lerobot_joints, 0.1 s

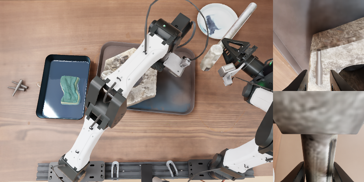R joints -25 102 40 63 -70 -90, 408 -265 219, 71 70 1, -1 0 100, 31. L joints -41 137 133 -81 -9 80, 385 -42 130, 16 5 -99, -86 49 -12, 27. Camera 28 40 913, 30 -1 -95, -2 -100 1
{"right_j1.pos": -25.2, "right_j2.pos": 101.5, "right_j3.pos": 39.6, "right_j4.pos": 63.2, "right_j5.pos": -69.6, "right_j6.pos": -89.7, "right_grip.pos": 32, "left_j1.pos": -40.8, "left_j2.pos": 136.7, "left_j3.pos": 132.9, "left_j4.pos": -80.8, "left_j5.pos": -8.6, "left_j6.pos": 79.6, "left_grip.pos": 28}

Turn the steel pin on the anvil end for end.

{"right_j1.pos": -25.2, "right_j2.pos": 101.5, "right_j3.pos": 39.6, "right_j4.pos": 63.2, "right_j5.pos": -69.6, "right_j6.pos": -89.7, "right_grip.pos": 0, "left_j1.pos": -40.5, "left_j2.pos": 142.3, "left_j3.pos": 135.0, "left_j4.pos": -81.3, "left_j5.pos": -8.6, "left_j6.pos": 79.8, "left_grip.pos": 28}
